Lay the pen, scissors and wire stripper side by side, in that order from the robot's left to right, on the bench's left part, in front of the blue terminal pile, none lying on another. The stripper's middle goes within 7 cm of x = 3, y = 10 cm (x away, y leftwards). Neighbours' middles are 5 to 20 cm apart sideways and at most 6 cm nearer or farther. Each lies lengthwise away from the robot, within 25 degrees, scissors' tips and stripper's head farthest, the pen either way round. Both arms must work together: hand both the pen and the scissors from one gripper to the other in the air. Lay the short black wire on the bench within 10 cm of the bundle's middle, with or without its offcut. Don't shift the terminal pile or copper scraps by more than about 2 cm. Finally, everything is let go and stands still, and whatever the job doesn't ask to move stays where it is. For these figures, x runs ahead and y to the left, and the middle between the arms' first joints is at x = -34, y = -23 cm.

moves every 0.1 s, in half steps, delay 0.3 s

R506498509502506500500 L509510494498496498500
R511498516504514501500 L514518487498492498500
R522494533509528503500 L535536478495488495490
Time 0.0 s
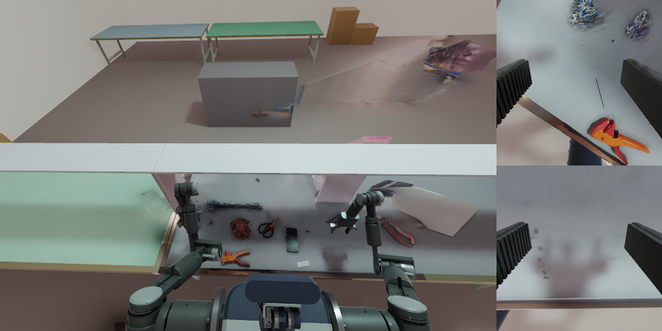C548 R624784372500600497600500494074e646751316 L412770379498600496577505563074e433747335

R531490549511538502500 L551554468492482491490
R537488560514544499500 L564566460490478490483
R540486566516550499500 L571572455490476488491
R540486564514550498500e499486514 L568572457492480487488e524540443
R540484564514548498500e497484519 L558570461492482489493e498548443
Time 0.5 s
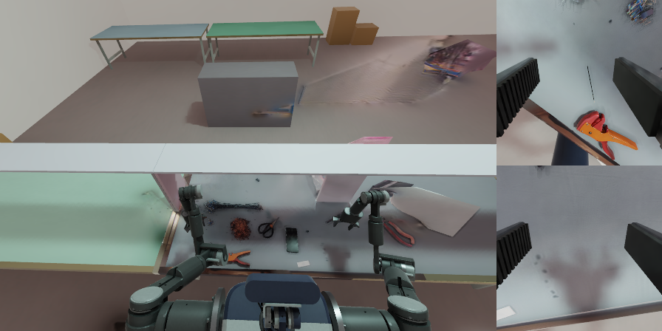C548 R631782380500600505595501470074e646750318 L422778374504600491570503572062e440750330

R544484565515548493500 L534562472497488492493
R540486566513550494500 L515554481499492496500
R533486559511544494500 L506536487
R530486556511538492500 L497522492
R519492539507526493500 L493510497e466518490
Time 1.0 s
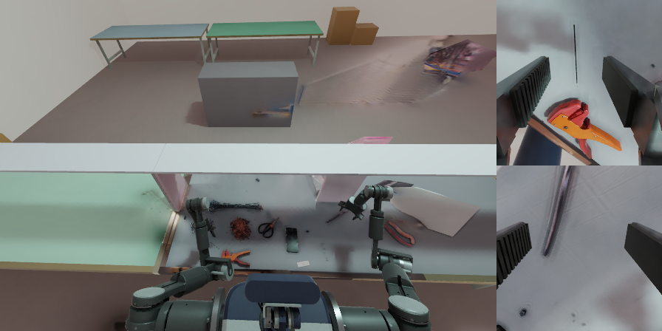C548 R643778398511598518569506428074e643747323 L437795366516598488557501582046e445759317

R510496525502516498500 L494504499e459518495
R502500512500508500500 L486502499
R498502502 L492500499
R498504500 L494500499
R498504500 L494500499
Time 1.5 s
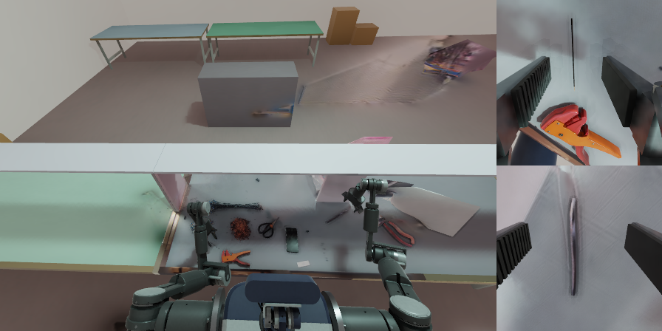C548 R650775409522596520547508412074e638742328 L438800366518598488556500583046e442763313

R498504500
R498504498
hold
hold
R496508501 L502506498500500500495
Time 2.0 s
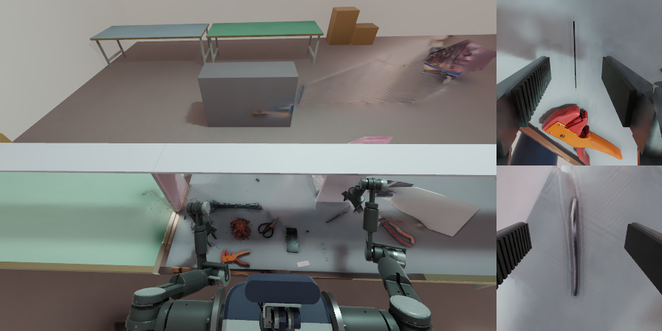C548 R650774410522596520546508412074e638742329 L437800365517598488556500583046e441764313

R492514499 L503512495500500500495
R483528497498498502495 L507520493500500498494
R477542494496498503495 L508526490500500498494e474520478
R470550493496498503494 L504522491500500498495e464522480
R466554492497498505494 L495516495500502500494
R466556492497498505494 L498510498500500502494
R468556492497496505494 L500508498500500502494
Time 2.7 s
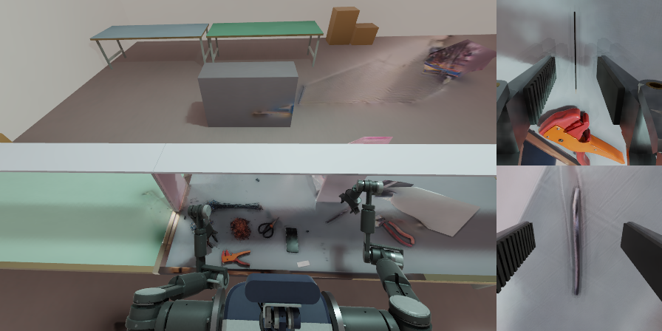C548 R646781410520596520547508412069e636745327 L439804364518598488555500583036e439766310

R470552491496498503494 L500506498500500500494e470510493
R472548493496498503494 L500506500500500500494e465510496
R479534494496498503494 L494504499500502502494
R487522494496500503494 L498502498500500500494
R494510499498500500494 L498500500500500500494
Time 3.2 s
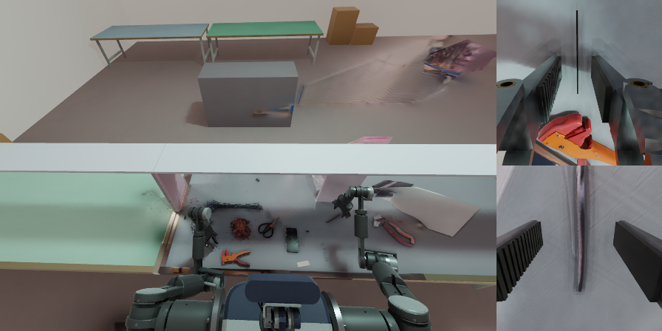C548 R638794408517597518549508413058e631751323 L439806363518598488555500583026e434768308

R498504498498500500494 L500500500500500500494e486502501
R498500498500500500495 Le487502498
hold
hold
hold
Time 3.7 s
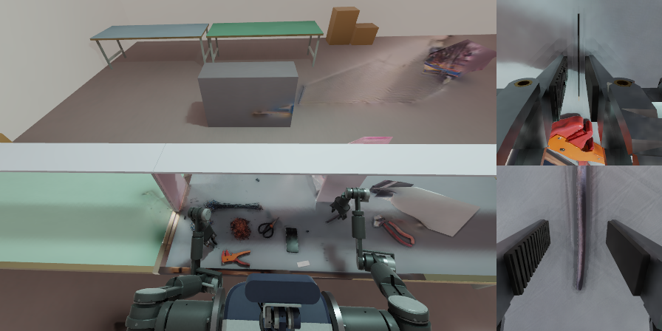C548 R636799407516598516549506413047e630752323 L439806363518598488555500583015e431769308

hold
hold
hold
hold
hold
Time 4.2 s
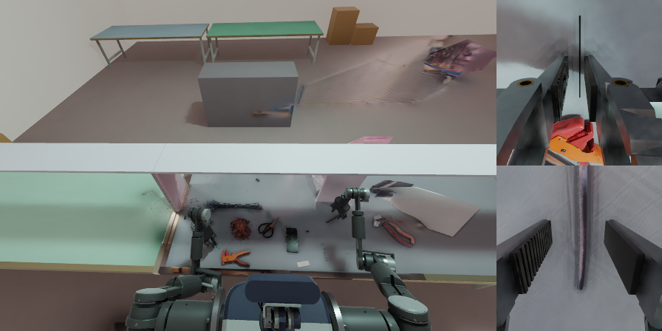C548 R636798408516597516549506413045e630752323 L439807363518598488556500583015e431769308

hold
Le488502500
Le488502500
hold
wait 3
R502508500498500500495 L498502500500500500495
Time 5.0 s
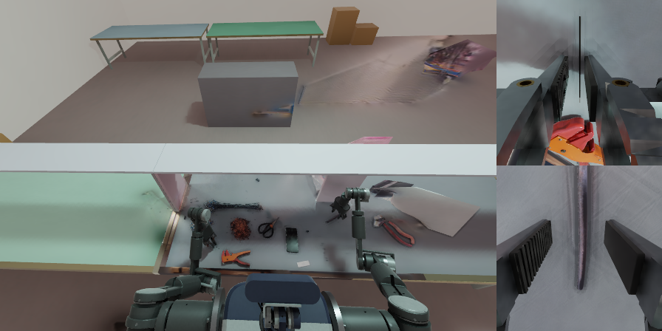C548 R636798408516597516549506413045e630752323 L439806363518598488556500583015e430769308

R502518498496500501495 L498504500500500500495
R501530496492500501494 L500506500500500500495
R501538496490500500494 L500506500e479504498
R500528498492500499495 L500504498500500500495e475506496
R498516498496500501494 L493500497500500502495
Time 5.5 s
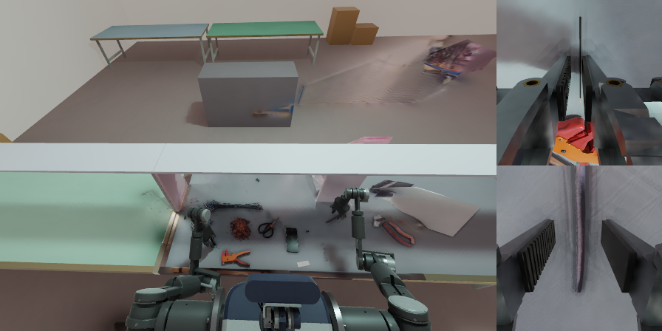C548 R636801407515598513549504413040e629752323 L438807363518598488555500583010e429769308

R500510500498500500494
R500508500498500500494
R500506500500500500494
R500504500500500500494
R500502500500500500494 L500494500500502500509
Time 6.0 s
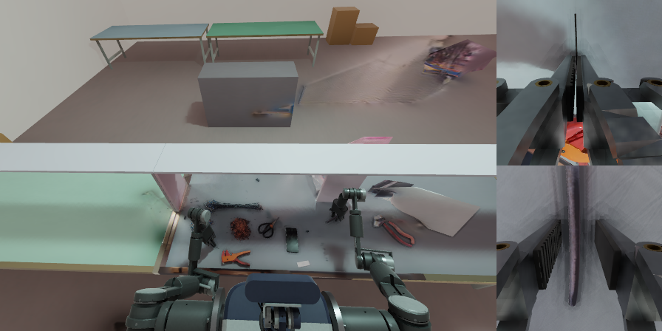C548 R636807406515598508549500413028e628752323 L439807363518598489555500583002e427770307

R500502500500500500494 L500488500
R502502500500500500494 L506480513498496498500e496490521
R500500500500500500494 L512472522498492498500e487484531
R500500498500500500494 L510466543502490502500
R502502500500500500495 L518466558502484500500
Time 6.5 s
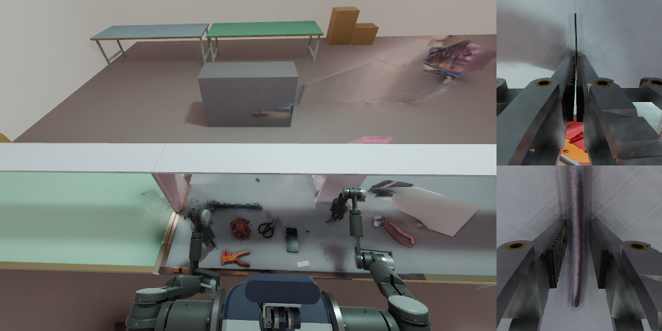C548 R636807407515598509549500413018e628751324 L439806363518598488555500583002e429769308

R500502500500500500495 L525468571502480498500
R500500498500500500495 L528472578504478499500
R499504496498500500495 L531478582508478499500e495470541
R500500498500500500495 L531482582508478497500e488474537
R500492500502500500495 L522486579508476499500
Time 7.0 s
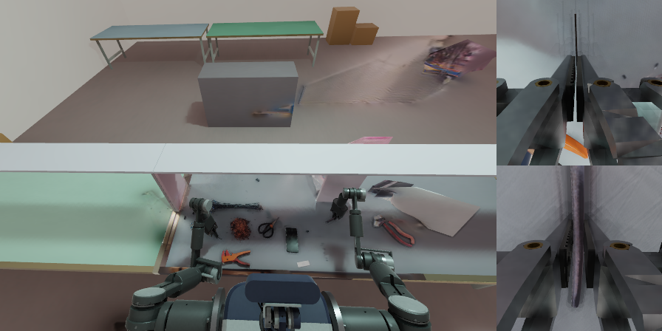C548 R636807407515598509549501413008e628751324 L443798376520598491542500591002e431762319

R502484500502500500507 L527486581510476498500
R502470500506498499500 L531486580510476498500
R500460502508498499500 L531486580508476499500e487476531
R502468502506500499500 L527488570508480497500e475478529
R502476502 L511490563508482501500
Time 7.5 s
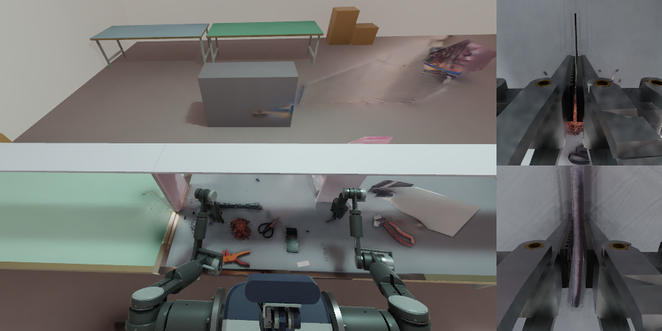C548 R635805407515598510549502413008e628752323 L451794398522597504520492598002e432755327

R502488500 L510494543504486501500
R500496502 L510494525502494500500e478490514
L506498511e475498509
L493502505
L498500500
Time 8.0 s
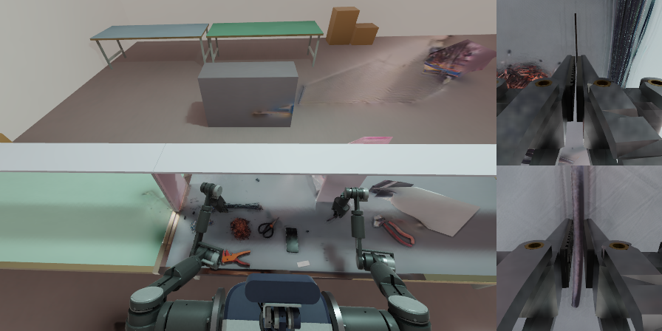C548 R635800406516598513550504413008e629752323 L457792414522597513502486599002e431750333

hold
hold
R487496496502492502500 L500508502
R472492493502486502500 L499516504502502502500
R445484489500474500500 L499532504
R420478484498462498500 L499546504498504500500e461506499
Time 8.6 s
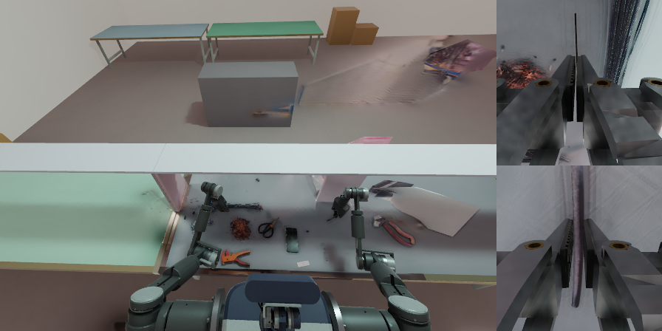C548 R635799407515598514551505414008e629752323 L457792415522597514502486599002e428750334

R397472480500452498500 L496550503494506501500e457498508
R382468476500446500500 L486548502492504503500
R378472475498446500500 L494534501492502501500
R378472477500444500500 L498522498492502501500
R376478478500444500500 L500512500
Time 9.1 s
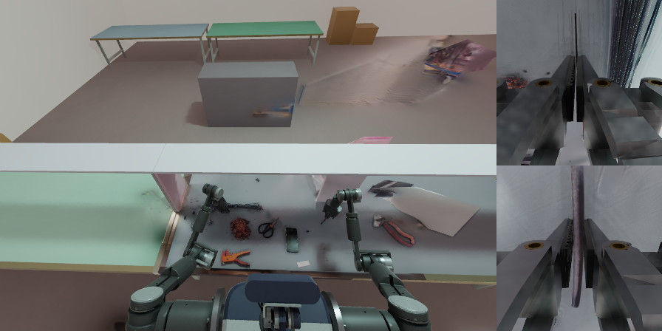C548 R616794402510598517576504435008e626753322 L457801417522597512505487599002e423750334

R376484476500444498500 L500504502e477494508
R373490474500442498500 L500500500500500500517e473494507
R371494474500442500500 L492502499500500500517
R371494474500442500500 L498494500502500500512
R371494474500442498500e459476520 L498484500504498501500
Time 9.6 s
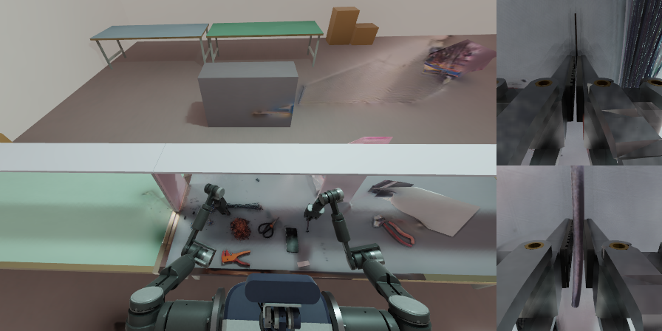C548 R583789395501598519599502484008e618752324 L458806416522597507507491599004e421749336

R371494474500442498500e453474523 L507468493506500501506
R373494474500442498500 L516456487508504499506e491506496
R371494472500444500500 L530438474502508500513e497492507
R371494472500444500500 L536424461496512503511
R373494472500442498500 L558422449494518503517
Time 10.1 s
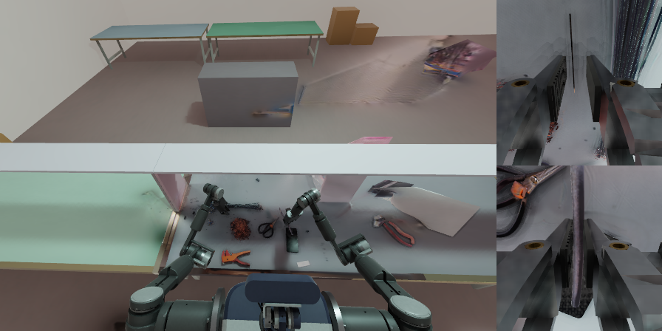C548 R549788388492598516592501539008e606747329 L458800416522597511507487599019e419749336

R371492472500442498500 L572426436490524502512
R386492474500450500500 L583442428490526502511
R400492475502456500500e446452514 L586454426492526503506e539478513
R430494484502470500500e466458514 L579472429494524503500e526484510
R458496493500482498500 L562484440497520505500
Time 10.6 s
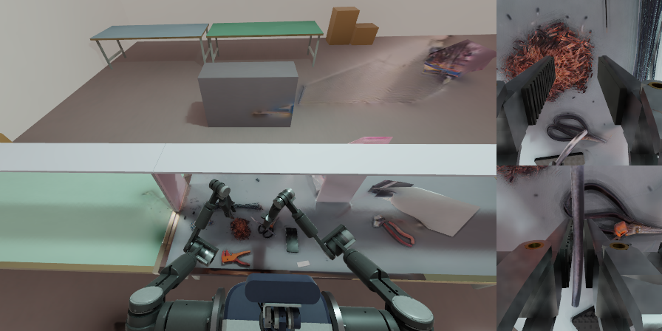C548 R516787381486599510559500581008e589738332 L471783401520598501523494597040e425745339

R479498498500492498500 L543490458496514503500
R496498499 L532492472498510500500
L516496487e486492511
Re509494506 L506500497e480492512
Re509494506 L492500503
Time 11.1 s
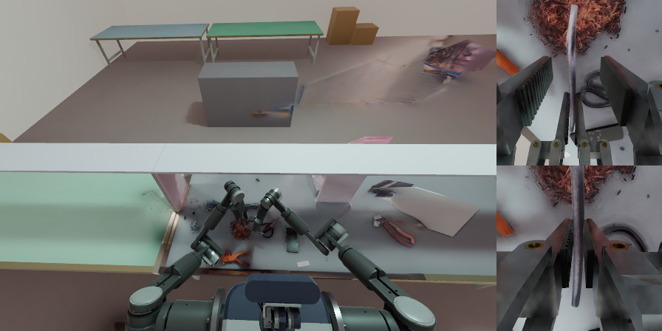C548 R502786378485599507541500591008e581731334 L487777386517598493540500592043e434741341

hold
hold
hold
hold
hold
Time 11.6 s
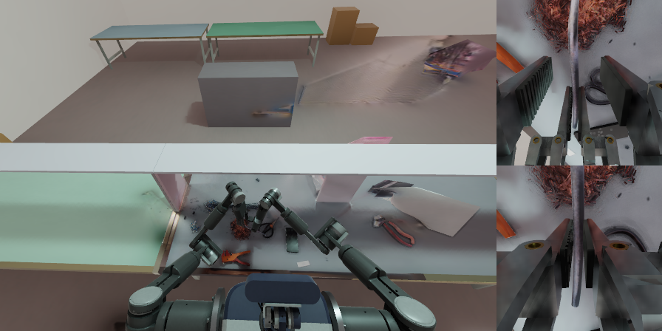C548 R501786378484599507541500591008e581730335 L489777384516598492541500591043e432741342

hold
L498510500500500500496
L496518501
L494530499500500500484
L493542497500500500487e462510501
L495538497500500500491e460504503
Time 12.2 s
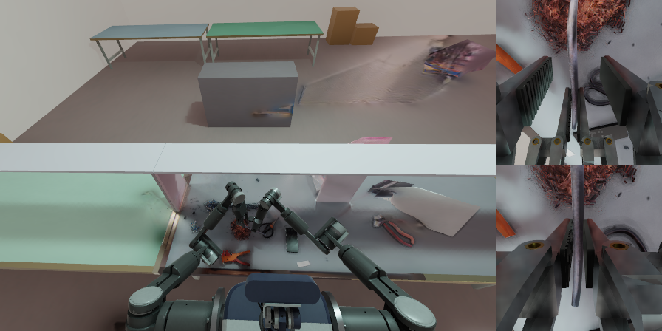C548 R501786378485599507541500591008e581730335 L488778385516598493541500591041e431741341

L490532500
L498522498
L502514498
L500506500498500502486e483490509
L500502500498500502486e480486514
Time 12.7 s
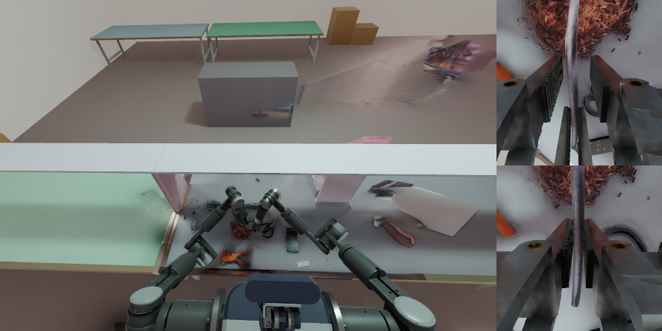C548 R501786378485599507541500591008e581730335 L488786385517598494541499591025e425743341

L494500503500500502487
hold
hold
Le490498502
Le490498502
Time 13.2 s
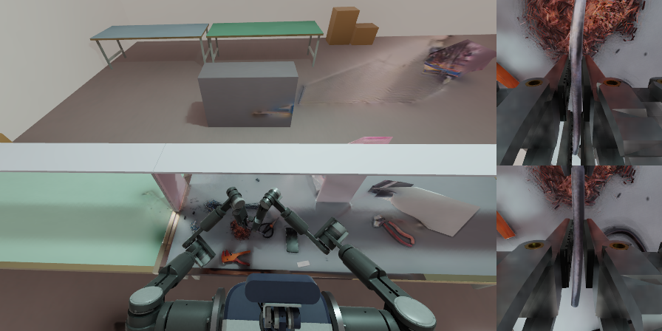C548 R501786378484598507541500591008e581730335 L488788384516598492541500591009e423742342

hold
hold
hold
R500500500500498500525
R502500500500500500525
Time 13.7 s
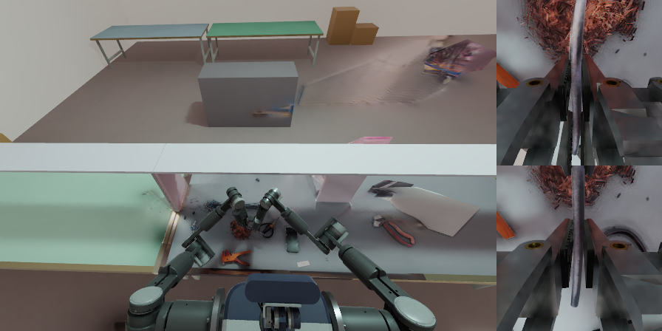C548 R501786378484598507541500591008e581730335 L488788384516598492541500591008e422742342

R502500500500502500517
hold
R500492500e512486512 L496504501e481494505
R502484500e515480516 L494506503e475492507
R511470504502504500500 L475512507500502500500
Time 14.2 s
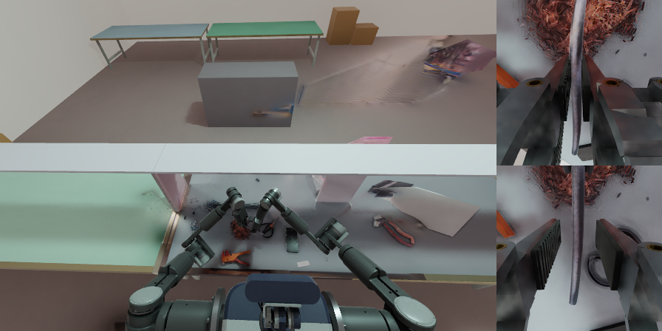C548 R501786378484599507541500591031e581729335 L488788384516598493541500591008e422742342

R510460500500508500500 L465516506500506500500
R513472504500524500511 L432518496500518500500
R514488508500540498511 L403516489500530500500
R516504509500548498518e502498502 L376516486500538502500
R516512509498556498513e502500500 L363514482500544502500
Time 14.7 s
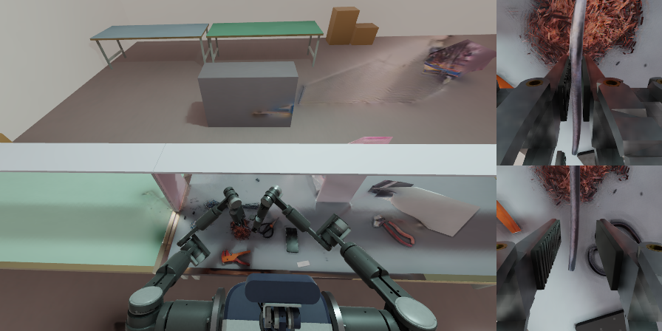C548 R503780378485599508546500589032e583726338 L482790385516598492546499589008e414741343

R518514511498556498519 L356514481500544502500e403508467
R516514509498556498513 L354516479500544502500e407508460
R516516507498558498518 L360516476500542500500
R514516508496558501512 L358514479500544502500
R515518505496556501511e493500497 L354514479500544502500
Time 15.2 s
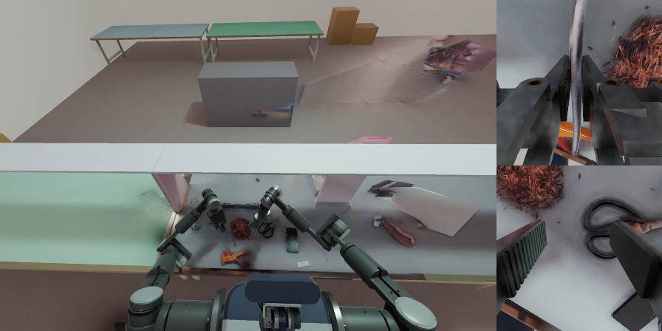C548 R508781382492599513584500554057e582726337 L450793381512598487579499562008e390742337

R515520505496556499506e496496501 L356514477500544502500
R520522511498556498500 L356514477501542504500e421484447
R518522509498558500500 L358514477498542502500e429484446
R518524507496558501500 L391526481498532500500
R517524505496556501500 L414534485500522502500
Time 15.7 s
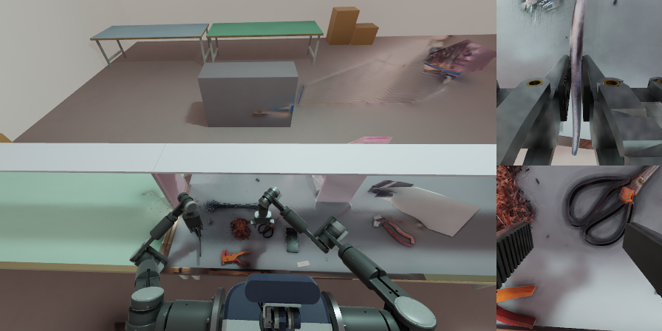C548 R513786384500599512600500499072e580728336 L413797375505599484598498520008e366738326

R517522505496554503500 L453536488498512502500
R515522505496552503500e505500503 L481536493
R513518502498538500500e507494507 L497522496
R511510504500522500500 L499510496
R505504503500512500500 L500504500500502500522
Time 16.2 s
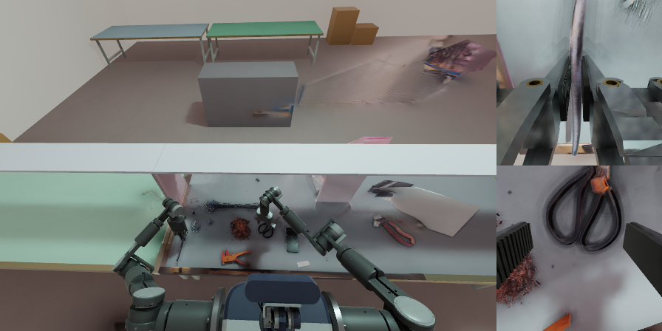C548 R518792386504600508584501446073e577729334 L391804372500599484600499497008e354735316

L500502500500502500522
L500500500500500500516
Re507494507 L502500500
Re507494507
hold
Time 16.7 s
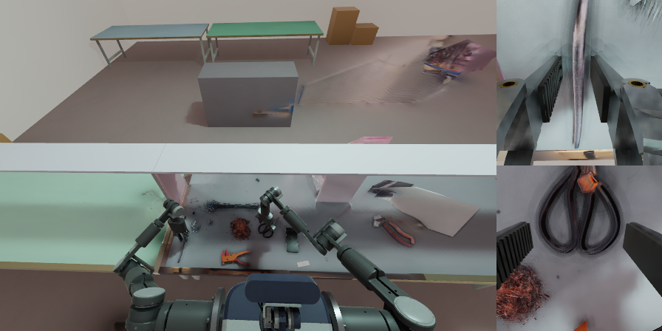C548 R520794387506600507575500434073e578729334 L391806371500599483600499496027e354736315

hold
hold
hold
R500508500498502502496 L500492500
R500518498496502503500 L500484500
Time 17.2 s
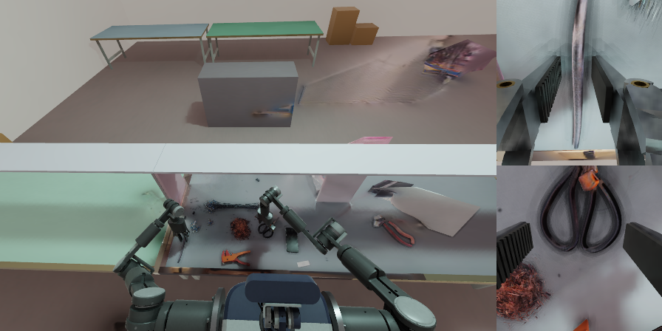C548 R519794386505600507575500434073e578729335 L391806371500599483600499496028e354736316

R501534496493506505483 L513470504500494500500
R501544494491510508485 L527460505500490500500
R503546493493508505485 L555446512500482498507
R503544493495506505495e514508501 L578438516500474498507
R501532496e515502503 L604438522500468498510
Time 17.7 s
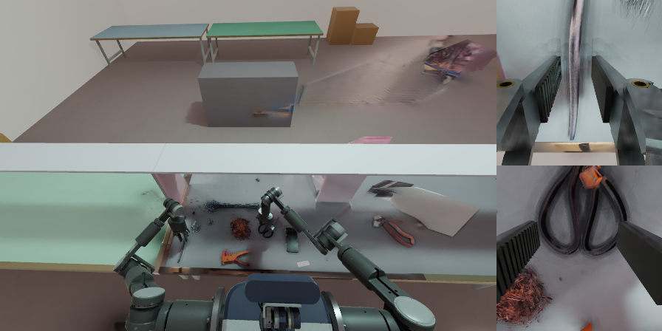C548 R519798387502600504573501431058e579730334 L393803371500598482600500500028e355736318

R507520503 L620438525500462498507
R500512500 L631444527500462498508e605518563
R500508498 L632450525497462496506e614520557
R500506498 L642462523497460494506
R500506500 L643470525499458496500
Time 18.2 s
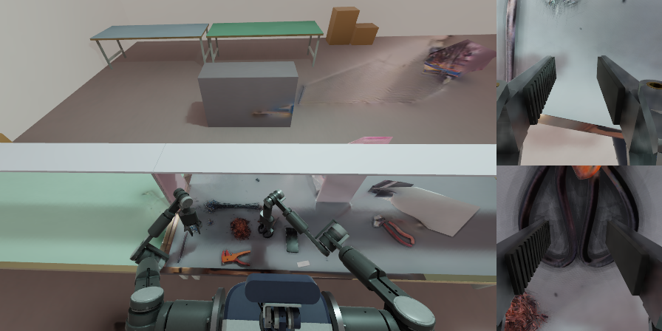C548 R519807386499600500570501429048e582732334 L416787375506598481595500532038e370736330

R500504500500500500485e505490507 L642480523499458496500
R500500498500500500485e508488509 L644486521497458494500
R505500503500500498482 L642488519497458494500e620514513
R502502502500500498492 L640488520497458494500e621510507
R500498498500498500471 L624490514499464494500
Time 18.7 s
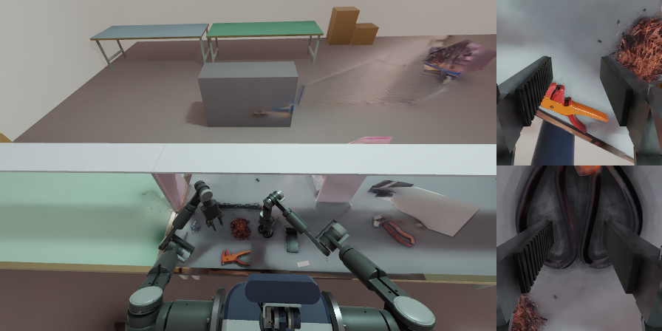C548 R519808385499600500570501429038e582732334 L451779381515597483573500569043e398740341

R500498498500500500476 L602492512499470496500
R502492500500500500477 L570494508500480498500
R500484500500500500477 L545496502500490498500
R498472498500494500477 L521498502e497488509
R498462498500486500490e511476516 L506498501e482486511
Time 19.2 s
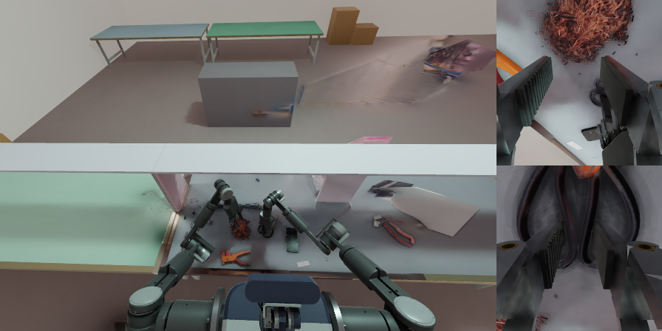C548 R519807386499600500570501429024e582730335 L481777386523597489544500590043e421741343

R495456497502470500490e512472520 L494500503
R498452498502458500490
R491456496502448500490
R489460494502440500490 Le485490507
R488466492500440500490 Le479488510
